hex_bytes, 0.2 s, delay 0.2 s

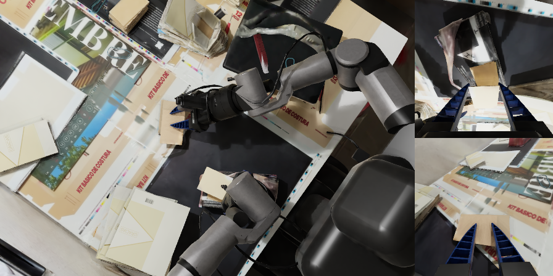R -89 1306 185, -79 59 -15, -5 18 98, 34. L 81 1246 -32, -11 99 5, -42 -1 -91, 68. Camera 1352, 1 100 10, 100 -1 0

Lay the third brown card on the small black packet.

800800800800800800AA285E80188A7F17F974B62F
